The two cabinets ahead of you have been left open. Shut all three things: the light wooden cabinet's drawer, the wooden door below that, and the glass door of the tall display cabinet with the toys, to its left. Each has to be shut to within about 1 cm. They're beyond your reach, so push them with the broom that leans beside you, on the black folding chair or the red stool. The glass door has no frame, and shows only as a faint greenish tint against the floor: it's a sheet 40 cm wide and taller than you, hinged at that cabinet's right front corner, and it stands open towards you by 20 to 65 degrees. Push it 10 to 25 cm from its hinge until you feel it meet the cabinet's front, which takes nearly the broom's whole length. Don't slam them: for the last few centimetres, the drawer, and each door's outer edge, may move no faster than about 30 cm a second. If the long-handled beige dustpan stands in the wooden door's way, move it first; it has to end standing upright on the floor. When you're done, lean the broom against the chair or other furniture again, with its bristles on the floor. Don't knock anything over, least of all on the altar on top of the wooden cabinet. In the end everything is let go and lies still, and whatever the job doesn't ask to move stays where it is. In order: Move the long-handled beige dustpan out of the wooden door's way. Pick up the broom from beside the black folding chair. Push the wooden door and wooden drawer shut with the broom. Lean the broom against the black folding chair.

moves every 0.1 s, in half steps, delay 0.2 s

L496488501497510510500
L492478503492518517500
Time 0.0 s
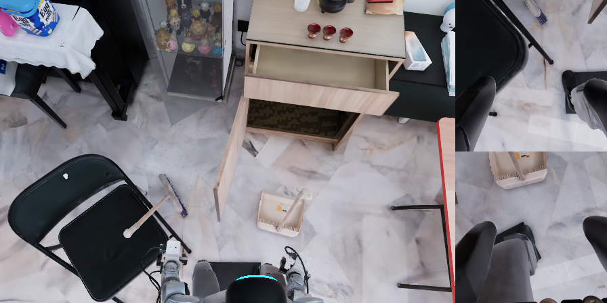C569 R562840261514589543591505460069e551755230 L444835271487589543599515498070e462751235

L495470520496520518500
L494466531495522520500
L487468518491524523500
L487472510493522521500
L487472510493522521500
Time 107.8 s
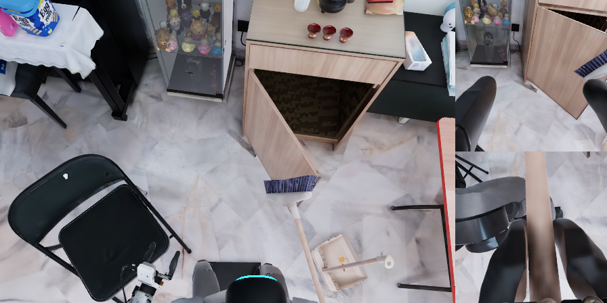C569 R577790214465572560592540506018e580719195 L451769270533524591594482471069e437723205

R435476445501502520490
R435474445499502522490
R436474447499502522490
R433476447499504522490
R430478448499506522490
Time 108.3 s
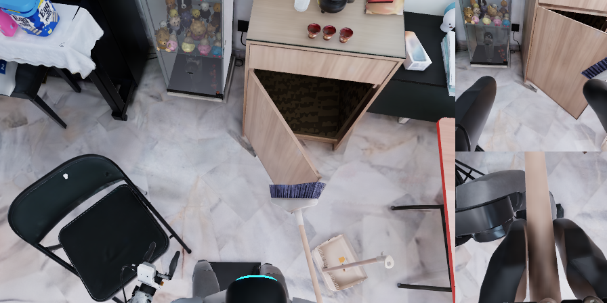C569 R574789207468572562591541501018e577719191 L451769270533524591594482471069e437723205

R432478449499506522490
R432478451499504522490
R432478453499502522490
R433478457499502520490
R433476459499502522490
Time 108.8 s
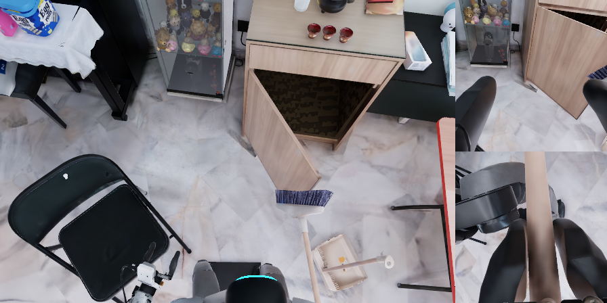C569 R571789201471572563590542493018e573719188 L451769270533524591594482471069e437723205

R435476461501502520490
R434476463501502522490
R434478463501502520490
R438478467501500520490
R438480469501500522490
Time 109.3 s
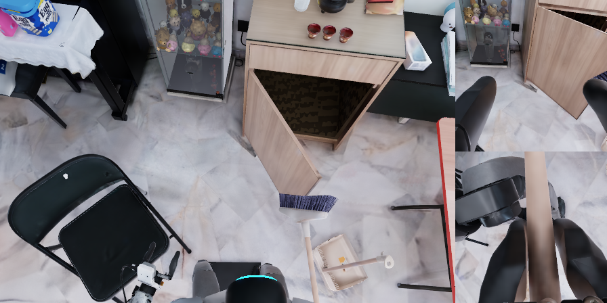C569 R569788197474573563590543488018e570720186 L451769270533524591594482471069e437723205

R437482473501502522490
R433486475501504524490
R435486475501504522490
R436486477503502523490
R434484479503502523490
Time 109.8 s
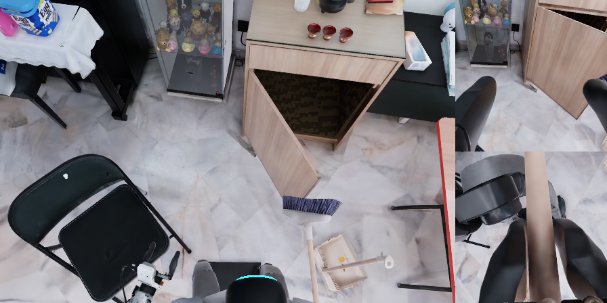C569 R568789195476573564589544484018e568721185 L451769270533524591594482471069e437723205

R436484479503502523490e468498484
R436486479503502523490e468496484
R436486477503502523490
R432484477503498525490
R434484481503500523490
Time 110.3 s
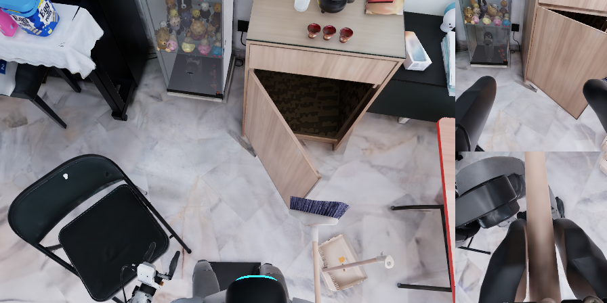C569 R568790195479573565587544478018e565723184 L451769270533524591594482471069e437723205

R434484483505500523490
R434484483505502523490
R438482484505500523490
R442480484503498521490
R441480486503496521490
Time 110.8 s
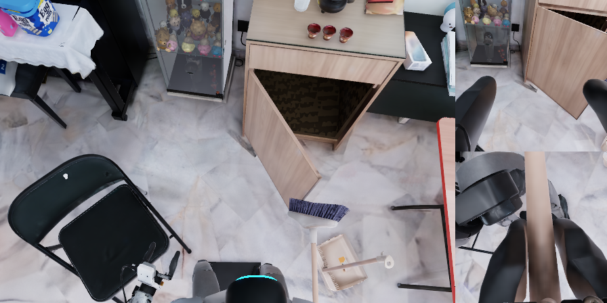C569 R565792194479572566585547476018e563724184 L451769270533524591594482471069e437723205

R441478486505496521490
R439478486505494521490
R439478486505494521490
R453482490504494517490
R467486494505496511490
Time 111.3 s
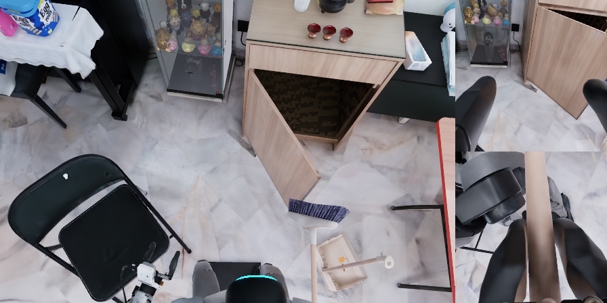C569 R563791193477572566584549475018e562724184 L451769270533524591594482471069e437723205

R480492497503498506490
R490496499
R498498498
hold
hold
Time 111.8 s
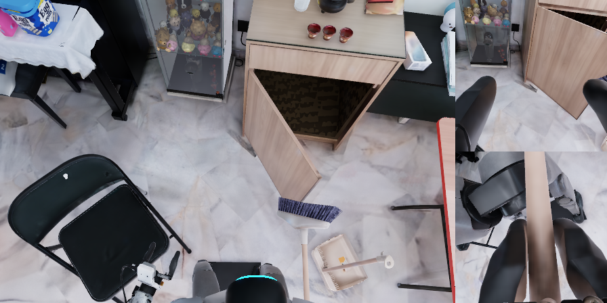C569 R558789192472569567581554478018e561724183 L451769270533524591594482471069e437723205

hold
R501508508502500502490
R504514519501500504490
R505520525503500506490
R502522527503502506490
R502522527503502506490
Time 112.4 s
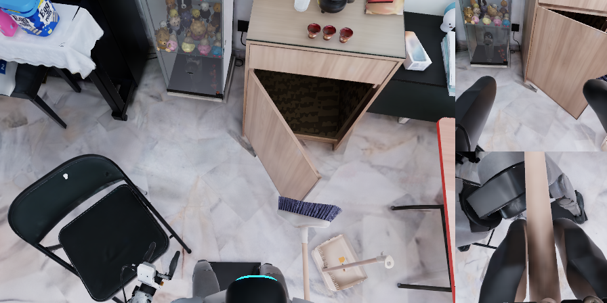C569 R559790194471568567580555478018e562725184 L451769270533524591594482471069e437723205

R502516518
R502516518501502504490
R505516523504502503490
R505514525506502503490
R507512525506504501490
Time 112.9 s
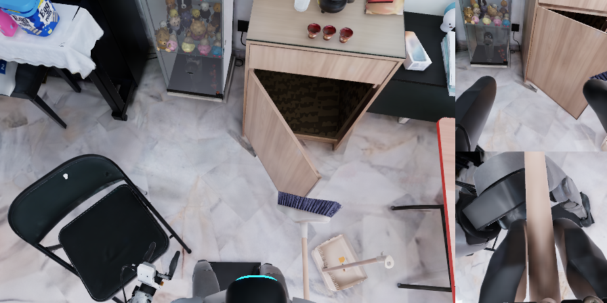C569 R559794199469566569578559478018e563728186 L451769270533524591594482471069e437723205

R508512527506508501490
R511510526506508499490
R514510528506510499490
R514510530508510497490
R511508526508508499490
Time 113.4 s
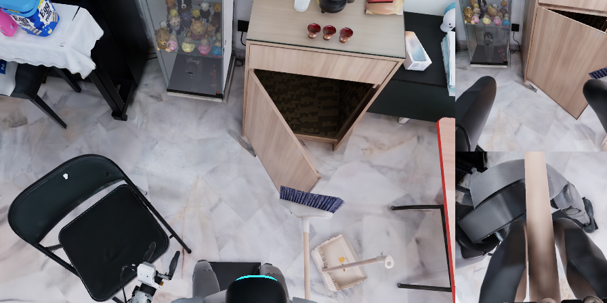C569 R561797203470563571576561478018e563730187 L451769270533524591594482471069e437723205

R513508524506508499490
R513510524506508499490
R516514532506510497490
R521516539509512495490
R526516546509514495490
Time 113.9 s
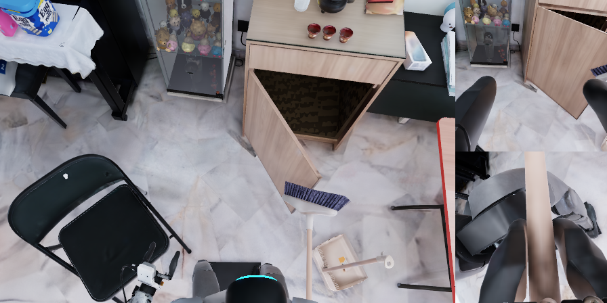C569 R561798206471561574575563477018e563732188 L451769270533524591594482471069e437723205

R528516548509516495490
R527512542509514495490
R527512542509514493490e493516509
R528514544509514491490e491518509
R530516546509514491490
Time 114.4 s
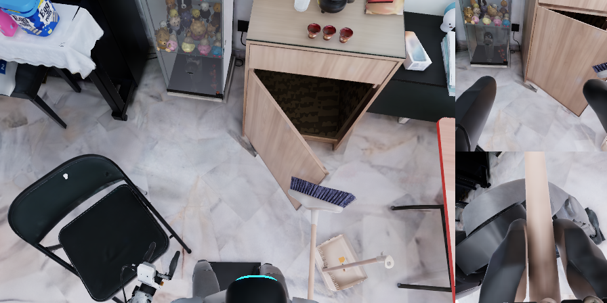C569 R562801211474559577572564475018e563735190 L451769270533524591594482471069e437723205

R529510538507512491490
R529508538507512491490
R527510542509512491490
R528512546509512491490
R530510546509512491490
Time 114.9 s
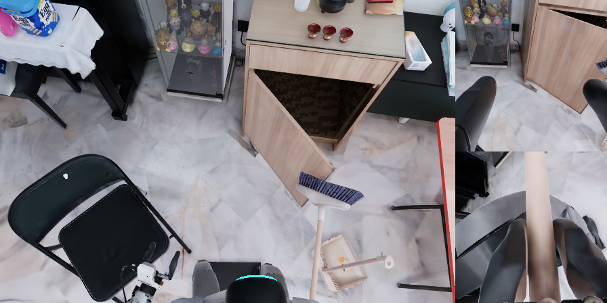C569 R564803216479558579572564472018e562737192 L451769270533524591594482471069e437723205

R530508548511512491490
R532506551511512491490
R536506551512512489490
R535504553512512489490
R534502547512512489490
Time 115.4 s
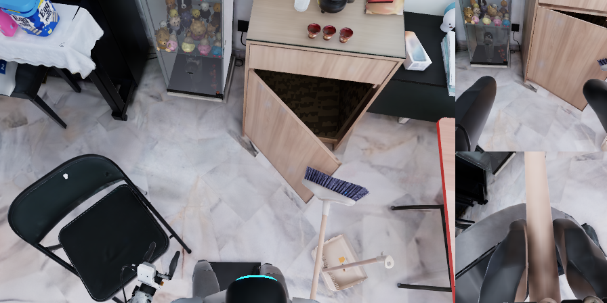C569 R566806222483556581572563471018e562740194 L451769270533524591594482471069e437723205

R534498549512510489490
R534498551512510487490
R535498555512510487490
R537498557514508488490
R537496555514508488490
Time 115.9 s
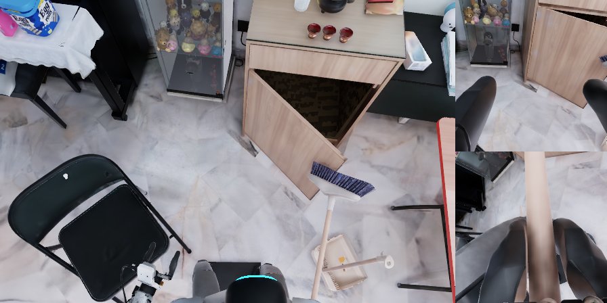C569 R568808228487555582572562470018e562741196 L451769270533524591594482471069e437723205

R537494555514508488490
R535494555512508487490
R537494557512506487490
R536494559512506487490
R536492559512506487490
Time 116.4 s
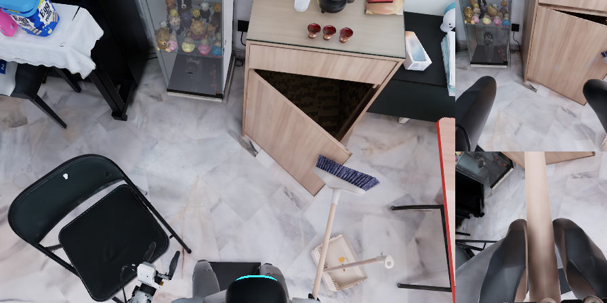C569 R571809234490553584574561470018e563743199 L451769270533524591594482471069e437723205

R532490549512506487490
R532490551512506487490
R533490557514504488490
R534490563514504486490
R536488565514504486490
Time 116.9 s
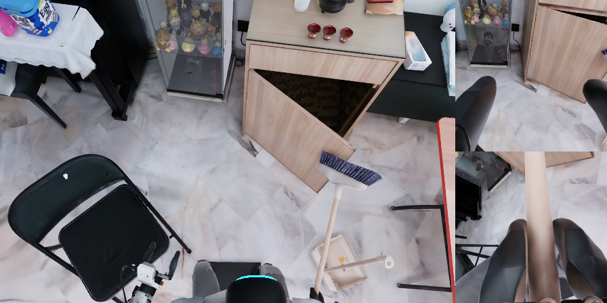C569 R573810239492553584575559470018e564744201 L451769270533524591594482471069e437723205

R536488563512506485490
R535486557512506485490
R532484559514504488490
R532484563514504486490
R533484567514504486490
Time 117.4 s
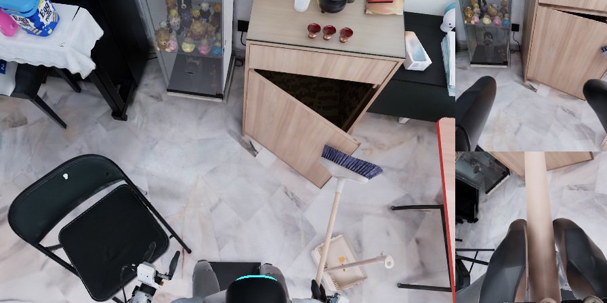C569 R576811245493553585577557471018e565746205 L451769270533524591594482471069e437723205

R533482567514504486490
R535480569514502486490
R532480563514502486490
R530480565514502486490
R527478566514502486490
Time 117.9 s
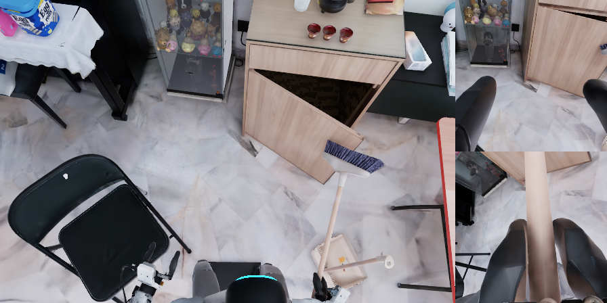C569 R578812251496553585579554470018e566747208 L451769270533524591594482471069e437723205

R529478570514502486490
R529476572514502486490
R526476574516502488490
R525474570516502488490
R523474570516500488490
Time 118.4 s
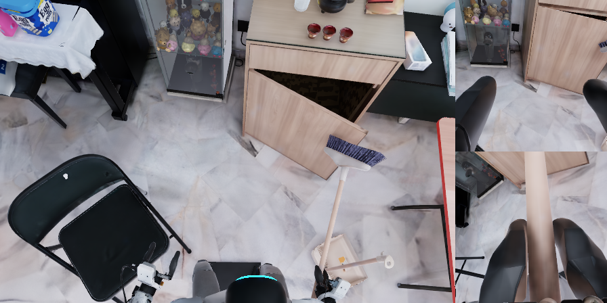C569 R580813257498553585581551470018e567747211 L451769270533524591594482471069e437723205

R523472572516500488490
R524472576514500488490
R524470578514500488490
R520470577516500488490
R518472575515500490490
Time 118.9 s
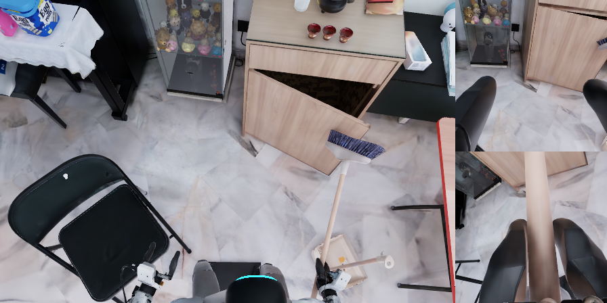C569 R582813263499554584583548470018e568748215 L451769270533524591594482471069e437723205

R518470573515500490490
R518468575515500490490
R518466577515500490490
R520464577514500488490
R520464577514500488490
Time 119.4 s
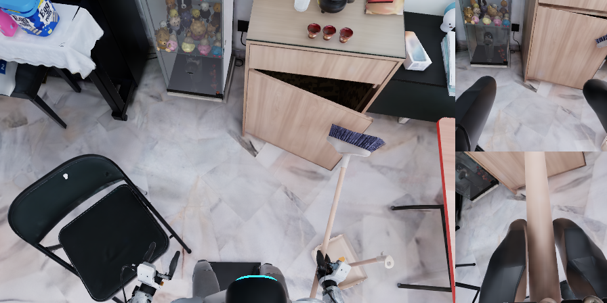C569 R584813270501554584584545470018e569748218 L451769270533524591594482471069e437723205

R518464577515500490490
R518462577515498492490
R520460575515498490490
R520458577513498490490
R520456579513498490490
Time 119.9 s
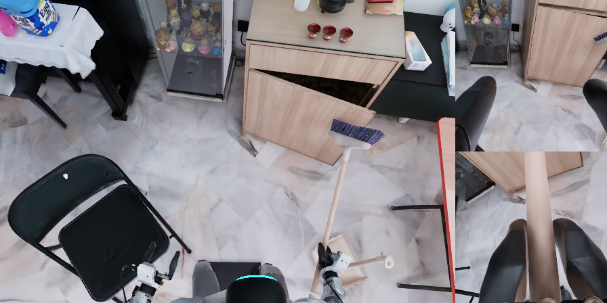C569 R586812277503555583586542470018e570748222 L451769270533524591594482471069e437723205

R520456579513498490490
R514458573515500492490
R516456573515498492490
R520454573515498492490
R522452578513498492490
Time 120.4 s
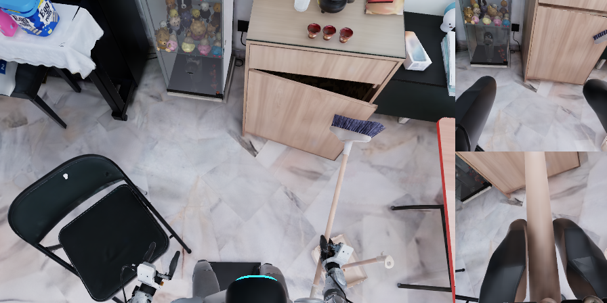C569 R588811283504557582587539469018e572747226 L451769270533524591594482471069e437723205

R520450577513498492490
R516452573515498492490
R514450573515498494490
R516448573515498492490
R516446575515498492490
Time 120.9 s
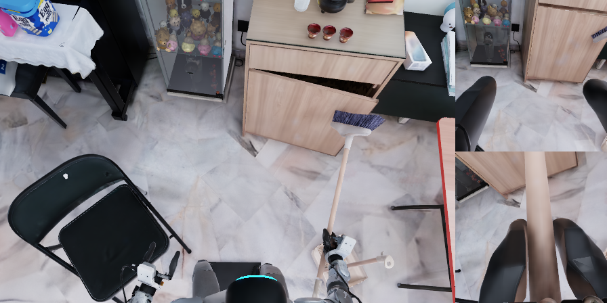C569 R591809289504558581588536470018e574746230 L451769270533524591594482471069e437723205

R514446575517498492490
R517434581521498493490
R520422589527498492490
R520418591527500492490
R520414591530500490490
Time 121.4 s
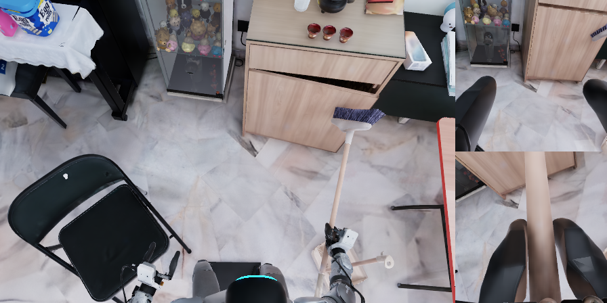C569 R593807293504560580589534470018e575745233 L451769270533524591594482471069e437723205

R519414587528498490490
R521414588528500490490
R517420581527500492490
R514426575529500492490
R513428568529500492490
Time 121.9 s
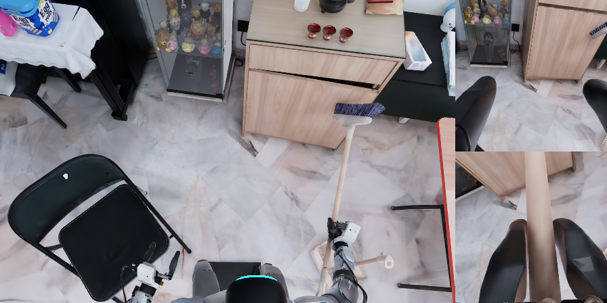C569 R595805298505561579590532470018e576743236 L451769270533524591594482471069e437723205

R514430564529500492490
R511430566529500492490
R511430566527500492490
R510434560527500494490
R508436560527500494490
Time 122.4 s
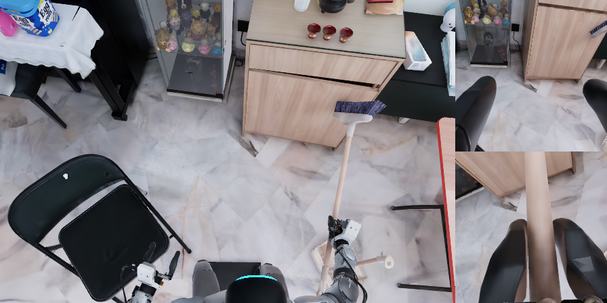C569 R595804299505561579590531471018e576743237 L451769270533524591594482471069e437723205

R510436558527500494490
R510436558527500494490
R510434564526500487490
R511432568526498483490
R513430570527498479490
R513428570527498479490
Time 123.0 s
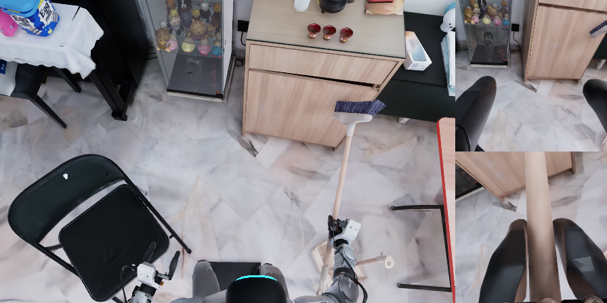C569 R595804299506561579591530471018e576743237 L451769270533524591594482471069e437723205

R511428572527498479490
R510426574529498482490
R510424574529498482490
R511426572528500484490
R509426572528500484490
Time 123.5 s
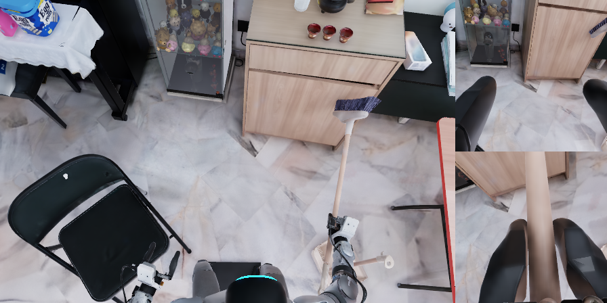C569 R596804301509561578594521472018e576743238 L451769270533524591594482471069e437723205

R509424572528498484490
R509424572529498482490
R509424572530498484490
R508422574530498484490
R508422574530498484490
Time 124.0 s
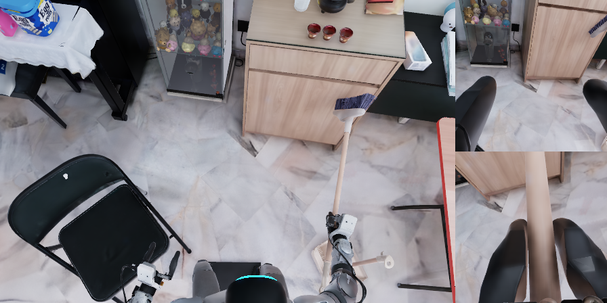C569 R596803303513562578595514473018e576742239 L451769270533524591594482471069e437723205

R508420574531498482490
R506420577532498484490
R505418579532500484490
R505418579532500488490
R504416579534500490490
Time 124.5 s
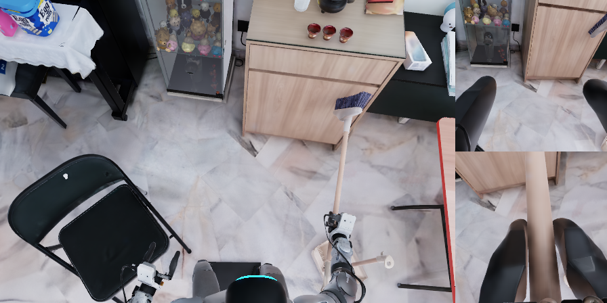C569 R597804303516562577596508474018e576742239 L451769270533524591594482471069e437723205

R504416579533500492490
R504414579535500493490
R502416579533500492490
R504414579535500493490
R504416579535500495490
R504416579535500495490
R504416579535500495490
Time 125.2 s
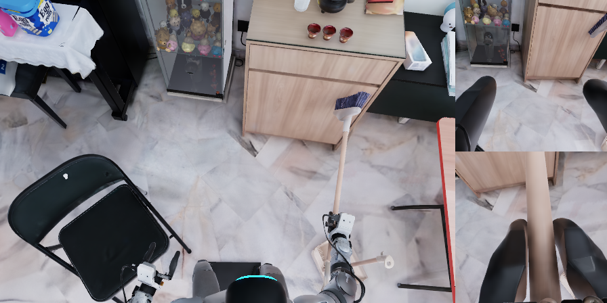C569 R597804303516562577597505475018e576743239 L451769270533524591594482471069e437723205

R502416579535500495490
R502416579535500495490
R501424571531500494490
R500432561527502496490
R499440554525500497490
R500446544521500497490
